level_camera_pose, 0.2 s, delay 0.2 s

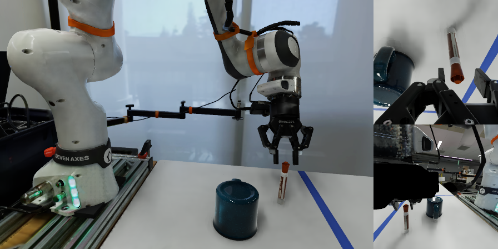R 261 264 570, -4 89 -45, 100 0 -9, 45. Camera 385, 0 28 96, 100 -1 0
R565566392496589455600500491045

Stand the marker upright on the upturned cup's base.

R565578390497591458600500491044
